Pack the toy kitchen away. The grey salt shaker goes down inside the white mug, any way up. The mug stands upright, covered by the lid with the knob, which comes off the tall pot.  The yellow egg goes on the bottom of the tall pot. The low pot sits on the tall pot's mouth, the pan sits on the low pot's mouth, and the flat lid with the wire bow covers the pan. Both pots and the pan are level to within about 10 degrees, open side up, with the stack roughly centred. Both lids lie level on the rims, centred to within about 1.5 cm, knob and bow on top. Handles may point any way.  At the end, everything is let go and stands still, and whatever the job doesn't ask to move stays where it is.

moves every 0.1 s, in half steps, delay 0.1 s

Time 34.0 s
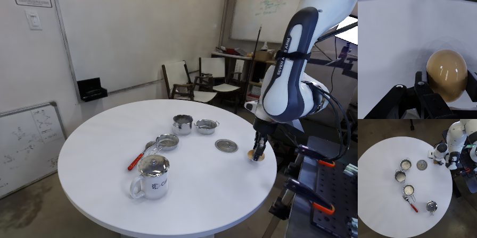C528 R578611387499600500464500407045e595444362

R410420561
R377428579
R358438592
R351454599
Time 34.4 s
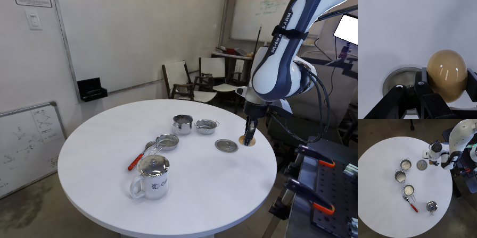C528 R566599396499600500465500406045e597437353

R352466607
R352478611
R348490614
R344504616
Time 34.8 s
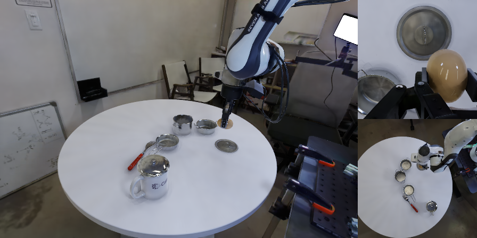C528 R549590408498600500465499406045e595437350

R340512616500502496490
R343524611501502494490
R347530606501502494490
R362542592
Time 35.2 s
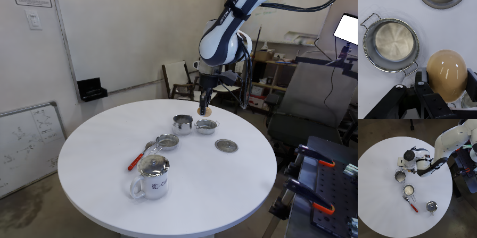C528 R527585426498600500465499406045e587446356

R376548581
R406558557
R429562536
R451554518
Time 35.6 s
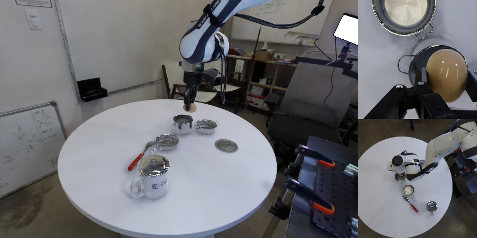C528 R514588437499600500465500406045e579456362

R464542507
R469530501
R473522499
R475520495
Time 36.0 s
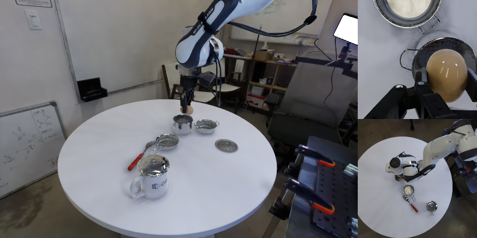C528 R511591439499600500465500406045e577461364

R480520495
R484516496
R492510498
hold
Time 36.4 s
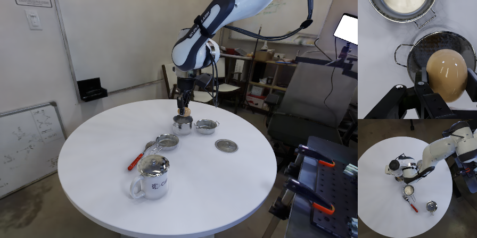C528 R508594438500600500464500407045e575464364

hold
R504494500
R503496499
R502496497
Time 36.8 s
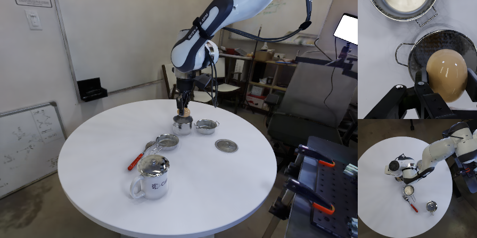C528 R508594439501600501464501407045e574465364

R500496496
R500496496
R500496496
R500496496
R500496496
R500496496
R500498496
R500498496
R503500495
R503500495
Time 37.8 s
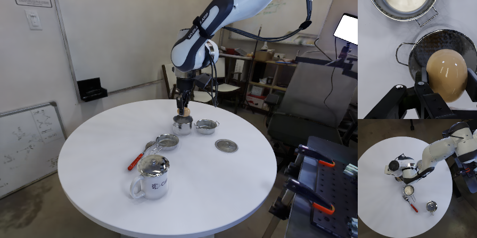C528 R508594439501600501464501407045e574465364

R503500495
R502500497
hold
hold
hold
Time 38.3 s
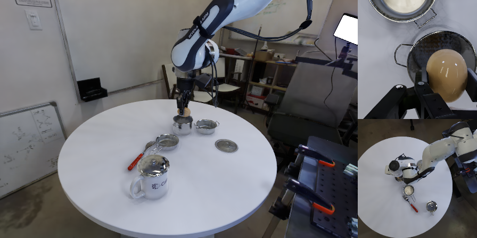C528 R508594438501600500464501407045e574464363

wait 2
R495522504
R491542508
R491572508
R490600510
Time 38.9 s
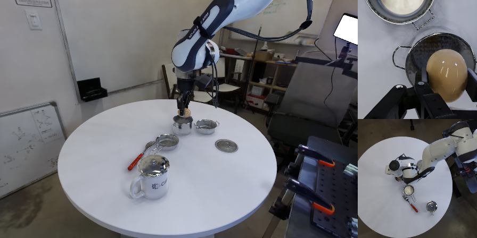C528 R509594438501600500464500407045e574464364

R491600511
R490590513
R488562516
R485536519
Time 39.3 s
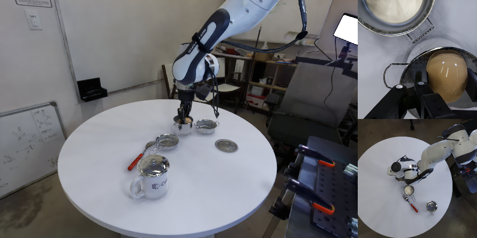C528 R510607436501600499463499407045e572470366

R482518520
R482510520
R483512518
R487514515
